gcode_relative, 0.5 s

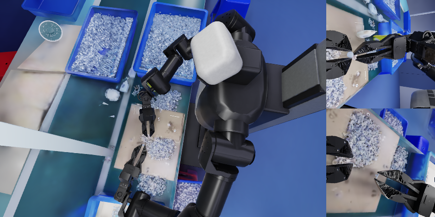R 302 173 96, -14 67 -73, 95 31 10, 12. L 316 245 129, -15 -94 -29, -99 16 0, 13. Camera 192 299 1047, 6 -30 -95, -98 -19 0

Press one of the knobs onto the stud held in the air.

T1 G91 G1 X3.8 Y6.6 Z6.8 A3.4 B2.7 C-10.3 S0.0
T2 G91 G1 X0.0 Y0.0 Z0.0 A0.0 B0.0 C0.0 S0.0
